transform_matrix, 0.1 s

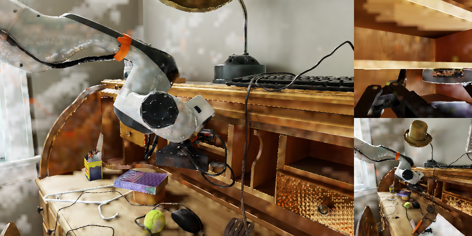R 861 -259 254, 87 29 -40, -31 95 1, 73. Camera 236 -655 453, 78 59 -18, 61 -80 1
matrix: -0.381 -0.313 0.870 0.861 -0.117 0.950 0.290 -0.259 -0.917 0.008 -0.398 0.254; gripper: 0.073

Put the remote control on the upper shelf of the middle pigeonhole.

matrix: -0.373 -0.141 0.917 0.864 -0.054 0.990 0.131 -0.279 -0.926 0.000 -0.377 0.259
